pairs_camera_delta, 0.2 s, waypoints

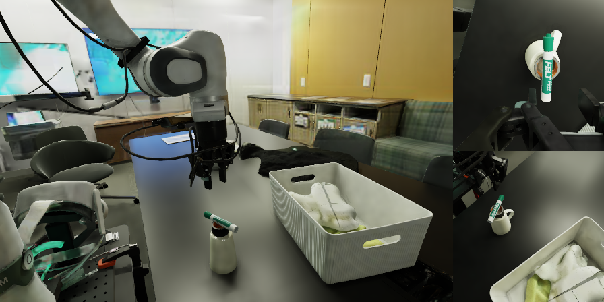R -27 80 577, 6 95 30, 68 -26 69, 49. Camera 508, -6 -95 -30

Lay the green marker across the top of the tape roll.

done
